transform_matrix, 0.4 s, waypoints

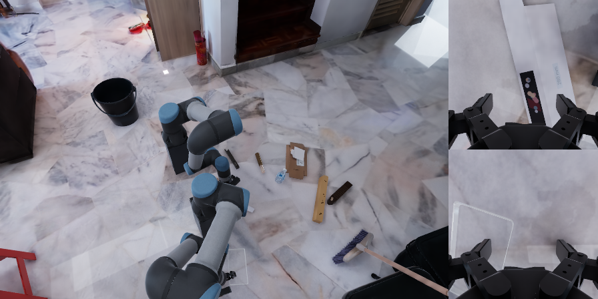R -49 -556 24, 25 -4 -97, -96 14 -26, 85. L 186 -124 77, 7 -15 -99, -94 -35 -2, 85. Camera -139 -738 1451, 26 54 -80, 90 -44 0
right matrix: -0.141 -0.957 0.254 -0.049 -0.990 0.136 -0.037 -0.556 0.000 -0.257 -0.966 0.024; gripper: 0.085
left matrix: 0.347 -0.935 0.074 0.186 -0.924 -0.354 -0.147 -0.124 0.164 -0.017 -0.986 0.077; gripper: 0.085

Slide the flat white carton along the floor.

right matrix: -0.144 -0.956 0.255 -0.049 -0.990 0.140 -0.036 -0.555 -0.001 -0.258 -0.966 0.025
left matrix: 0.485 -0.874 -0.038 0.141 -0.873 -0.482 -0.071 -0.060 0.044 0.068 -0.997 0.111
